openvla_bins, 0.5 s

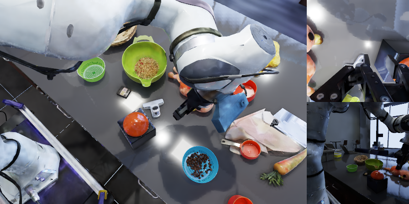R 88 37 636, -32 44 84, -70 49 -52, 34. Camera 723, -1 -45 -89

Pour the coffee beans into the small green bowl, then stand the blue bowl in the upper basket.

171 164 112 134 122 126 100
